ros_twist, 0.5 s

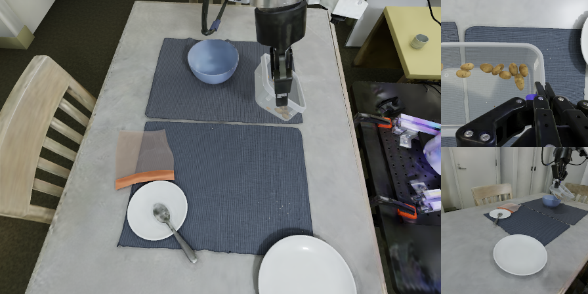R 467 -8 218, -21 31 -93, 4 95 31, 5. Camera 560 297 595, 4 -46 -89, -100 -7 0

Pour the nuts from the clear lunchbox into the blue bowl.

twist: {linear: {x: 0.087, y: -0.074, z: 0.011}, angular: {x: 0.10, y: -0.10, z: -0.12}}
gripper: {position: 0.000}
